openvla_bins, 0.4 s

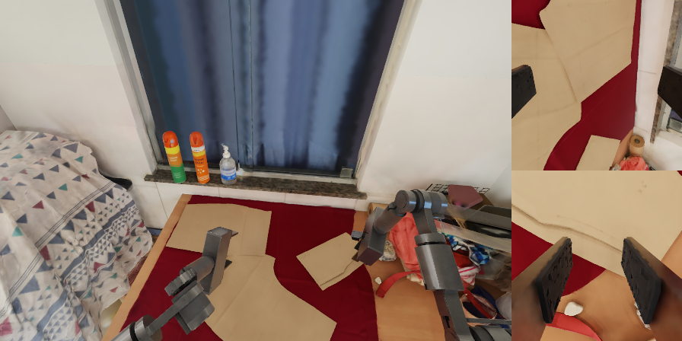R 360 292 861, -9 68 73, 47 -62 63, 36. L -85 262 827, 26 6 96, 21 -98 1, 94. Base. Camera 829, -1 -79 -61

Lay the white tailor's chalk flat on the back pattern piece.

177 157 99 97 197 171 95 128 128 128 128 128 128 255 128 128 128
